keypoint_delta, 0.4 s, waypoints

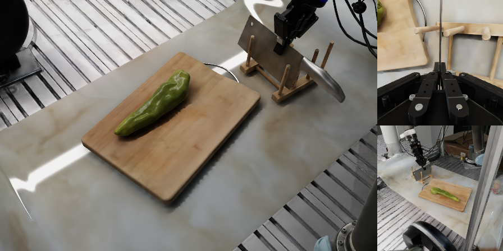R 210 613 671, -31 92 -24, 74 39 55, 3. Camera 712, 1 80 60, 100 -1 0

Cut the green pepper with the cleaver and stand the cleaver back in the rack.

R508397505503503504497499499
